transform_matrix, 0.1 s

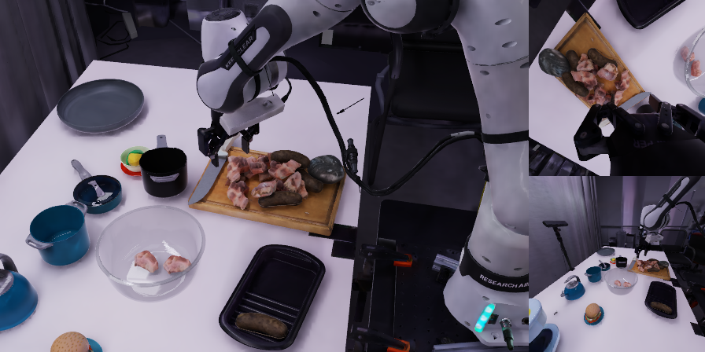R 533 -252 150, 0 -1 -100, 68 73 -1, 77. Camera 260 712 970, 15 -74 -66, -98 -20 0
matrix: -0.731 0.683 -0.004 0.533 0.683 0.731 -0.005 -0.252 0.000 -0.007 -1.000 0.150; gripper: 0.077

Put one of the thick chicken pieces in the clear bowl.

matrix: -0.734 0.679 0.001 0.523 0.679 0.734 -0.005 -0.262 -0.005 -0.003 -1.000 0.112
